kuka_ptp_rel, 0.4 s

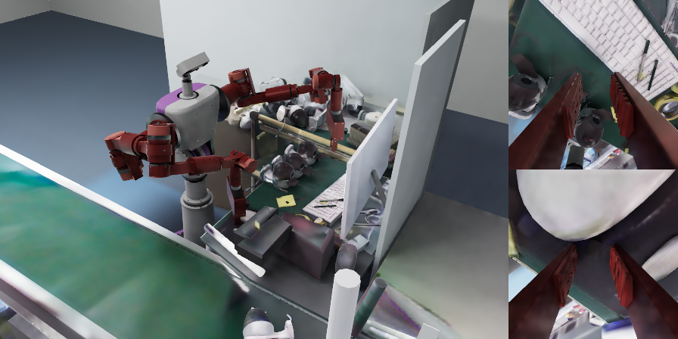R joints 22 74 -23 -102 108 71 31, 360 -170 19, 0 -1 -100, 73 -68 1, 29. L joints -18 69 -6 -74 -100 107 -92, 562 260 213, 4 3 -100, 59 -81 0, 24. Camera 1208 -1304 1229, -46 69 -56, 83 56 0

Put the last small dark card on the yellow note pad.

R: PTP_REL {A1 -0.33, A2 0.16, A3 -0.23, A4 -0.02, A5 -0.36, A6 -0.34, A7 0.21}
R: GRIP(27.3)
L: GRIP(24.6)
